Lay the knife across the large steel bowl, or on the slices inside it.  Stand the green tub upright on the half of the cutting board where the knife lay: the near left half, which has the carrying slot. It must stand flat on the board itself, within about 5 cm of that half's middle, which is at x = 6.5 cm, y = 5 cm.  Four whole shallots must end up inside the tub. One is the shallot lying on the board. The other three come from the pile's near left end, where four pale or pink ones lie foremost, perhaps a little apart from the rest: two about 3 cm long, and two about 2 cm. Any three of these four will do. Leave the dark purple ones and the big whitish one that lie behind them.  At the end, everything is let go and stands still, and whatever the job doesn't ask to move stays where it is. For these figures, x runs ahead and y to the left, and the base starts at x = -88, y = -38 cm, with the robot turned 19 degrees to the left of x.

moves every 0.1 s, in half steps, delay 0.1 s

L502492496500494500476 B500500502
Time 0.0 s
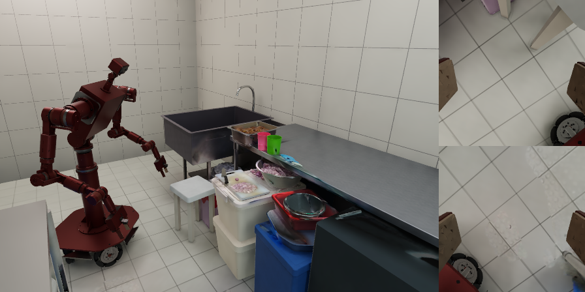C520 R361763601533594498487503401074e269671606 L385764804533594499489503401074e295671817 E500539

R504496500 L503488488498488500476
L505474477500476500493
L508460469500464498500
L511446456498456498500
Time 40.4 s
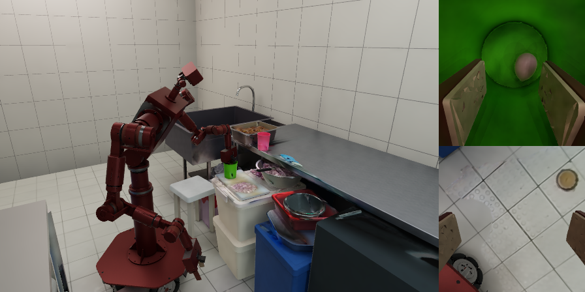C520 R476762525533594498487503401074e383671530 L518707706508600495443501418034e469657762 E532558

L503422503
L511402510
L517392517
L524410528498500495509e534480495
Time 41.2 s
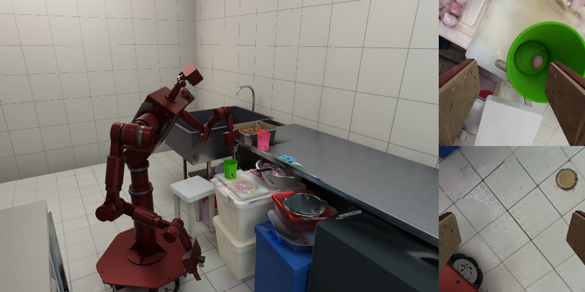C520 R475762524533594498487503401074e383671530 L525680716519597487442500418043e472651768 E532558

L506588577477494464500
L502596577477496464500
L498600576474496465500
L511588562477496470500e369500497
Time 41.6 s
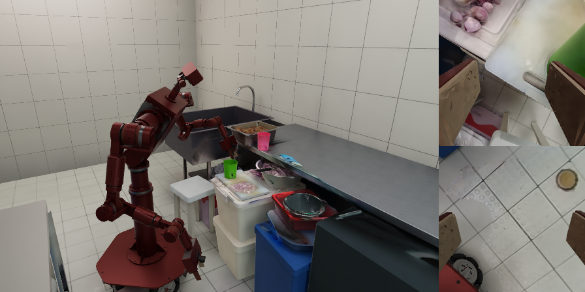C520 R476762525533594498487503401074e383671530 L528697731545584471444502417043e436653783 E532558

L529572549480496473500e430508483
L558548517483496477500
L575534498487496482500
L576518486492498488500
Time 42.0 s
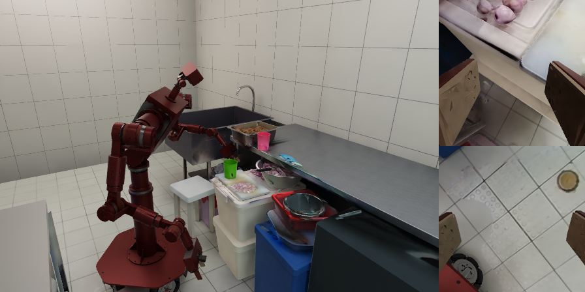C520 R476762525533594499488503401074e384671530 L536711741561570463447502415043e421655781 E532558

L571510477494500493500
L545508483
L526506488
L511504493
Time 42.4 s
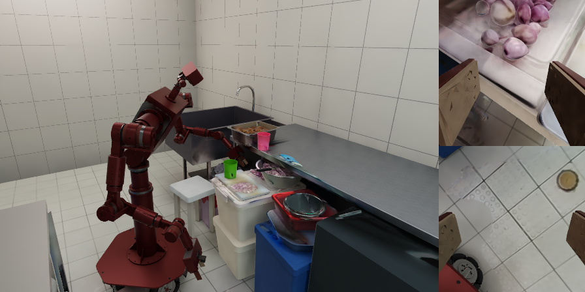C520 R476762525533594498488503401074e384671530 L549713737564566461447501415043e431659777 E532558

L505500498
hold
hold
hold
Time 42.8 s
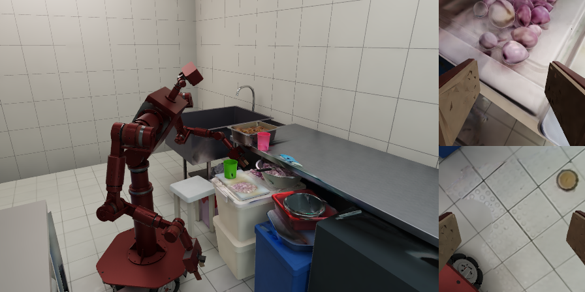C520 R476762525533594498487503401074e384671530 L550714737564566461447501415043e432659776 E532558

hold
L507506494
L515512488
L530522477
L541528470
L537524475
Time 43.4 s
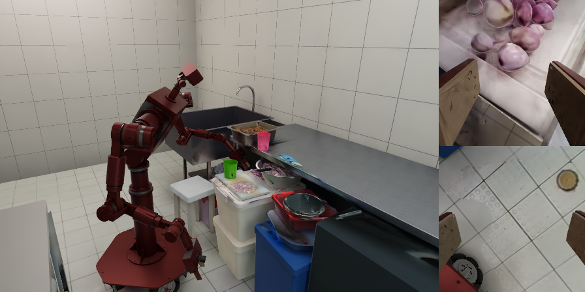C520 R476762525533594498488503401074e384671530 L554718733564566460447500415043e436661773 E532558

L533522480
L520514486
L512506492
L506502496498498499495
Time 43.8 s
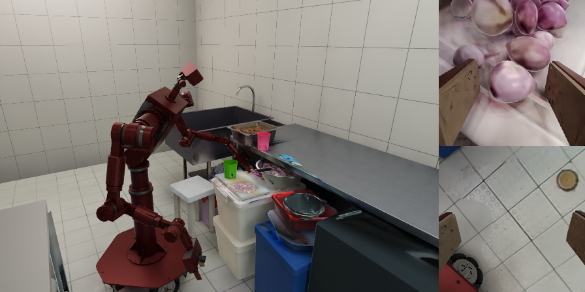C520 R476762525533594498488503401074e384671530 L559722730564566461447501415043e442663769 E532558

L503500499498498499495
L500500500500500500495
L500500500500500500495
L500498500500500500495
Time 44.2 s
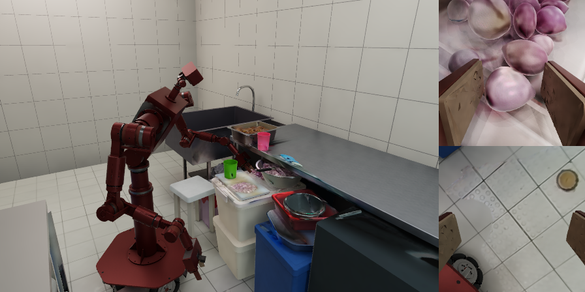C520 R476762525533594498488503401074e384671530 L560722729565565460447501415036e442663768 E532558

L500500500500500500495
L500500500500500500495
L500500500500500500495
L500500500500500500495
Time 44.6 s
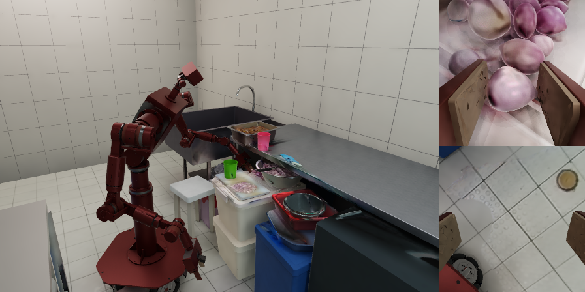C520 R476762525533594498488503401074e384671530 L560722729565565460447500415031e442663768 E532558

L500500500500500500495
L500500500500500500495
L500500500500500500508
hold
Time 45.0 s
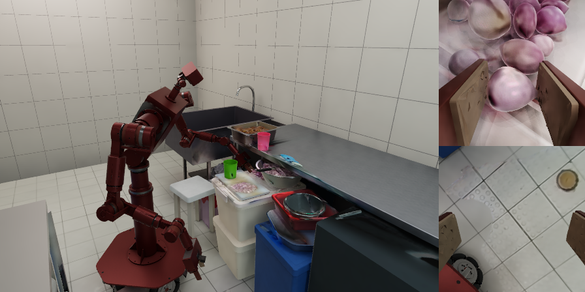C520 R476762525533594498488503401074e384671530 L560722729565565460447500415030e442663768 E532558

hold
hold
L492494504
L485488507
L464474512
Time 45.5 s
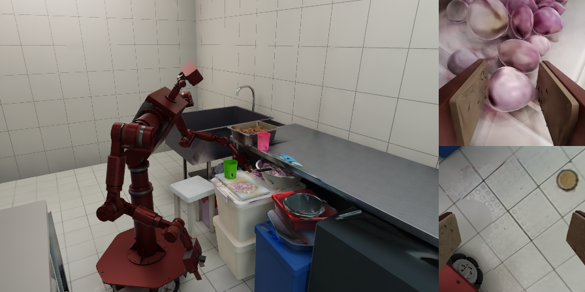C520 R476762525533594498487503401074e384671530 L559721729565565460447500415030e441663769 E532558

L446464514
L422454509503500503500
L408446502504500506500
L414436492511502517500
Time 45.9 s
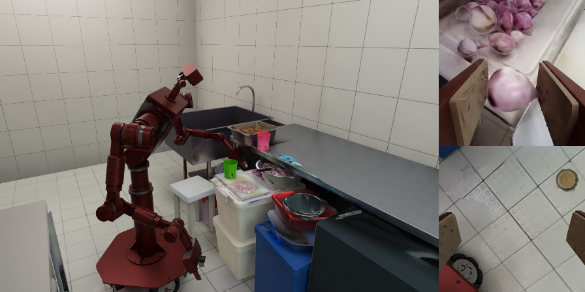C520 R476762525533594498487503401074e383671530 L546712730564566460447500415030e431661774 E532558

L423424482516502525500
L448410474524502532500
L461408466528502540500
L466430449531502544500
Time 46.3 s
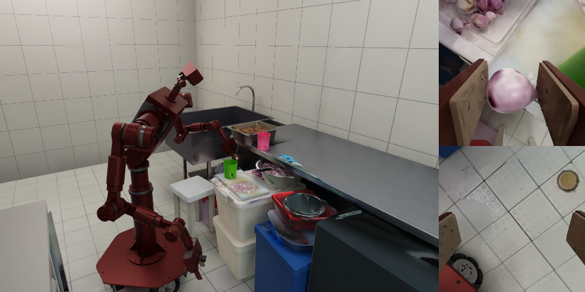C520 R476762525533594499488503401074e384671530 L530696727546584471448499415030e435658776 E532558

L466448432531502544500
L467474423526502538500
L465498423522502532500
L476504444513502522500e557508417
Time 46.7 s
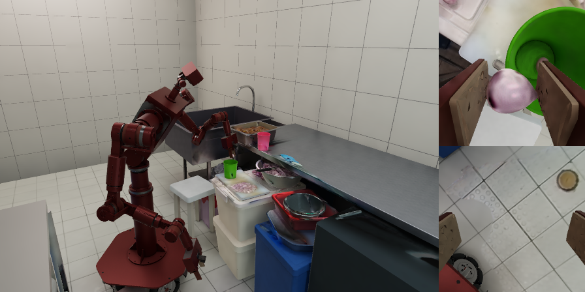C520 R476762525533594498488503401074e384671530 L522688713518598490448501415030e467657764 E532558

L482504461508502514500e527510440
L491502479504500506500
L498500493
hold
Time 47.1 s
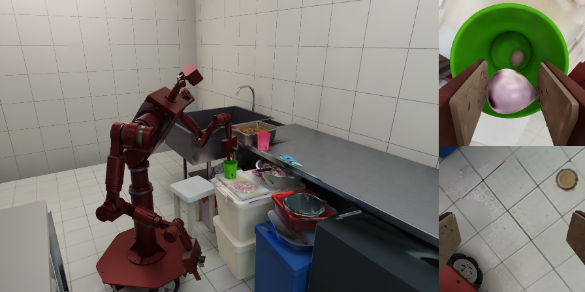C520 R475762524533594498487503401074e383671530 L518689705508600495446500416030e475658752 E532558

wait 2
L499512502
L499524502
L499550504
L498570506
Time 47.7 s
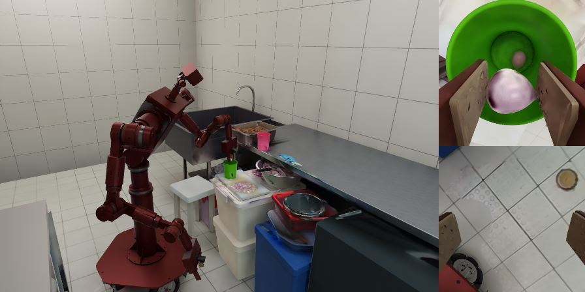C520 R475762524533594498487503401074e383671530 L519693705509600495447501415030e473659753 E532558

L496570505
L496566505
L497544503
L497524501
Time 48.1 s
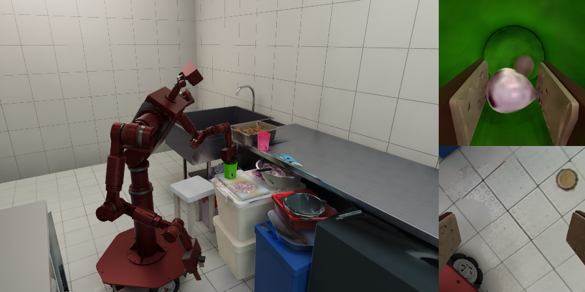C520 R475762525533594498487503401074e383671530 L518706706508600495447501415030e466661756 E532558

L500510500500500500514
L500504500500500500512
hold
hold
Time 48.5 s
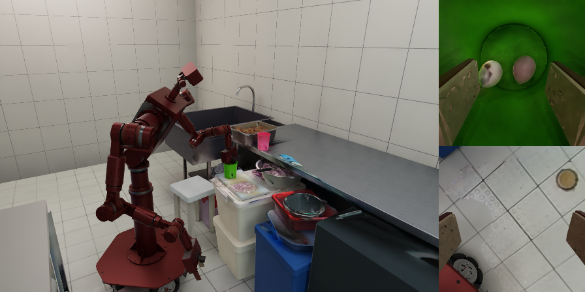C520 R475762525533594498487503401074e383671530 L518708706508600495447501415043e465662756 E532558

hold
hold
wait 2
L499488502
L499476502
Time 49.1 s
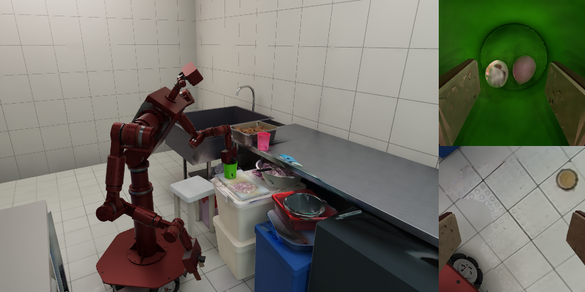C520 R475762525533594498487503401074e383671530 L518708706508600496447501415043e466662756 E532558

L503450499
L503430497498498499500
L511420498496488494500
L518418498497478490500
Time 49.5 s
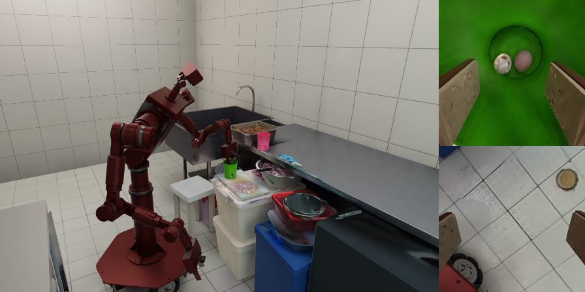C520 R475762525533594498487503401074e383671530 L519697707509599496449501414043e470660755 E532558

L533440502495468485495
L548468507492460480495e496510482
L560494518491456479493e481516489
L569512526489452479494
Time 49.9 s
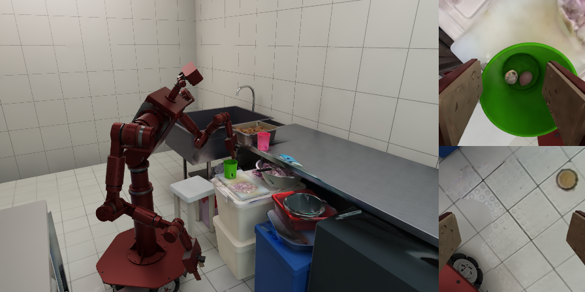C520 R475762525533594498487503401074e383671530 L527686708522597495473501404037e472660751 E532558

L569530534491450478500
L564540534491452478500
L555554535491454478500
L550564538491452478500
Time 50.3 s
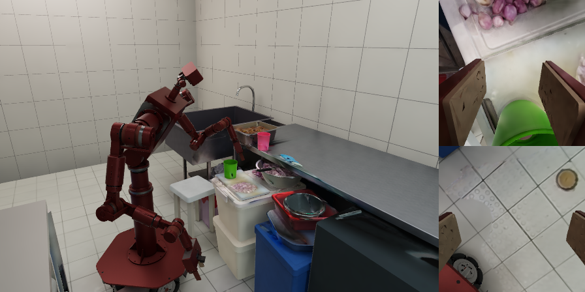C520 R475762525533594498487503401074e383671530 L542693715540591499510495401034e465664751 E532558

L544570537492454480500
L543572535492456482500
L535562528493466485500
L529550519496478488500
